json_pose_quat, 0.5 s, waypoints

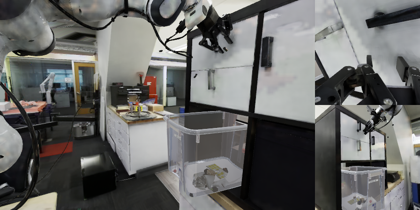R 767 -40 644, 82 1 -57, 54 -37 76, 42. Camera 234 -457 504, 48 87 -15, 88 -48 1
{"arm": {"position": [0.767, -0.040, 0.644], "rotation": [0.254, 0.733, 0.500, 0.386], "gripper": 0.042}}

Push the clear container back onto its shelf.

{"arm": {"position": [0.711, -0.026, 0.608], "rotation": [0.251, 0.737, 0.526, 0.342]}}
